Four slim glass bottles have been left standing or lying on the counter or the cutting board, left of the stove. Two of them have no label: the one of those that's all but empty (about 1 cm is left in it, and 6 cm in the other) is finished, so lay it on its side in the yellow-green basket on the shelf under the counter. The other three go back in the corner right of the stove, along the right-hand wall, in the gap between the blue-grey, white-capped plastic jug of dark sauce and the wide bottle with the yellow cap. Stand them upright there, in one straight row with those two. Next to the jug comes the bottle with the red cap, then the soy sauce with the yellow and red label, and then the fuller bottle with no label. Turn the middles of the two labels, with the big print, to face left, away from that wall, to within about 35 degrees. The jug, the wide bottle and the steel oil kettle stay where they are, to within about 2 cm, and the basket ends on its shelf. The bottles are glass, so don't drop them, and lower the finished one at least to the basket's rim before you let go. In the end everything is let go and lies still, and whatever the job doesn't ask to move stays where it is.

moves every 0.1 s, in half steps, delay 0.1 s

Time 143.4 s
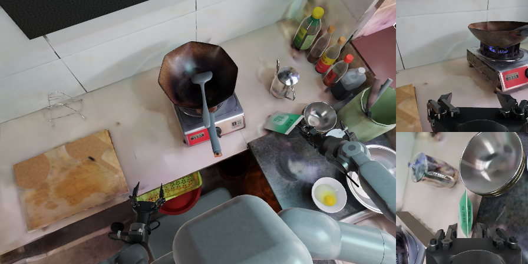C571 R604791357472575560555564445040e641684237 L452784299506537593600500494088e381718183

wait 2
R494520515500500500486
R487538529500500500486
R481540531500498500490
R483536528
R488526521
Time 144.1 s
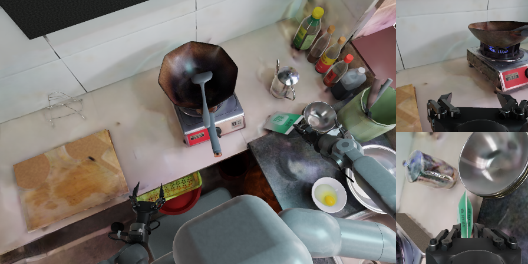C571 R602798362472575560555563445026e642687243 L452784299506537593600500494088e381718183

R490520515e502524518
R493510508499500502474e500520504
R496502505499500502474
R499500502500500500485
R499498502500500500494
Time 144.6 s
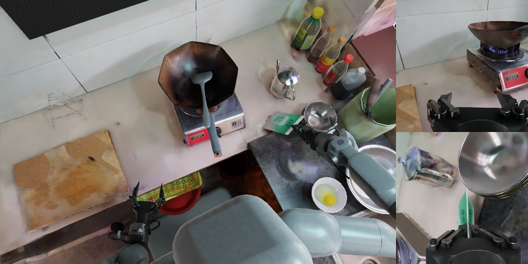C571 R601801364472576559555563445007e643690247 L452784299506537593600500494088e381718183

R499498502500500500495
R499498502500500500495
R499498502500500500495
R494492498500506500495
R490488492500510500495
R485488490501512503495
R483490489501514503495e497518473
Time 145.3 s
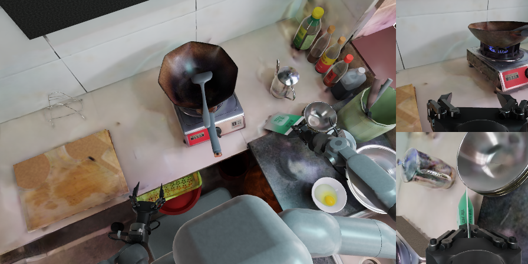C571 R600801363475576560552563442006e643690246 L452784299506537593600500494088e381718183

R482496486500514500495e497524473
R479494488502512501495
R480494490501512503495
R481498488499512502495
R481500488500512500495
